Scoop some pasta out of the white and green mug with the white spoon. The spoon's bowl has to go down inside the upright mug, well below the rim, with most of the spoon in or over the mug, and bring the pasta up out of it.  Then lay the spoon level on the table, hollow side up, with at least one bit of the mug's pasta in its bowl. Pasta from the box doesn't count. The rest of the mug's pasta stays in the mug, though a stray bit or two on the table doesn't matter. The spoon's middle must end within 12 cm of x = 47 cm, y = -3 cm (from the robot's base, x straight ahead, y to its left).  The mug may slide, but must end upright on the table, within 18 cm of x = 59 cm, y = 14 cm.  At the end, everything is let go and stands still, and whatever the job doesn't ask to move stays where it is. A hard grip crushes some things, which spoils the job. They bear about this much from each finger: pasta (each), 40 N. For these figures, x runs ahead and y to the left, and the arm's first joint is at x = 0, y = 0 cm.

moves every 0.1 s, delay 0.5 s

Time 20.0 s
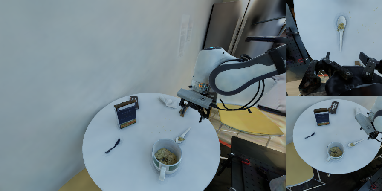C533 R560615362494600495430499571088e649501298

hold
hold
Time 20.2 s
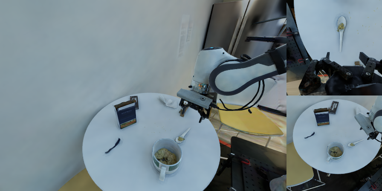C533 R559615362494600495430499571088e649501298

hold
hold
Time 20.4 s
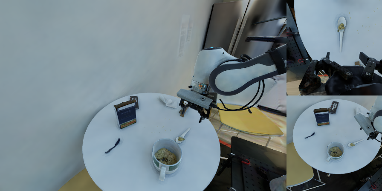C533 R559615362494600495430499571088e649501298

hold
hold
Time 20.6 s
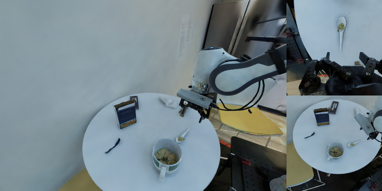C533 R559615362494600495430499571088e649501298

hold
hold
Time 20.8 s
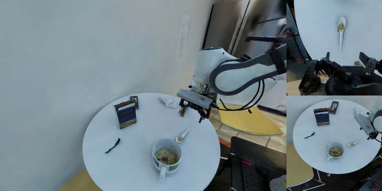C533 R559615362494600495430499571088e649501298

hold
hold
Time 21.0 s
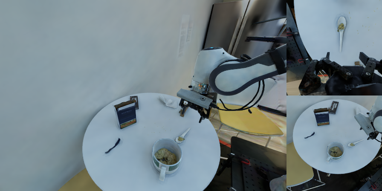C533 R559615362494600495430499571088e649501298

done
